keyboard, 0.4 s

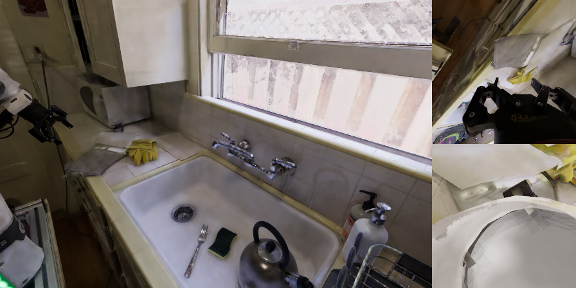R -590 372 753, 40 86 32, 0 -35 94, 82. Camera 559, 1 47 88, 100 -2 0

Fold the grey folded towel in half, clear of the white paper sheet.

> a15 f48 s27 i3 e4
